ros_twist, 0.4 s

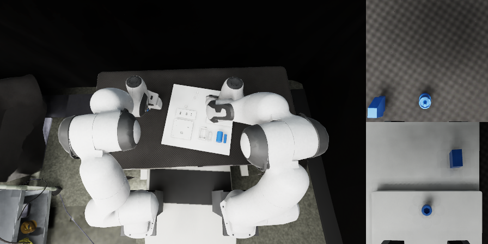R 496 -185 94, 0 1 -100, -18 -98 -1, 32. L 519 246 64, -1 -1 -100, -18 -98 1, 32. Camera 48 29 1173, 32 0 -95, 0 -100 0

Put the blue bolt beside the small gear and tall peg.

right_twist: {linear: {x: 0.012, y: -0.003, z: -0.070}, angular: {x: 0.00, y: 0.00, z: 0.00}}
right_gripper: {position: 0.033}
left_twist: {linear: {x: 0.000, y: 0.000, z: 0.000}, angular: {x: 0.00, y: 0.00, z: 0.00}}
left_gripper: {position: 0.032}
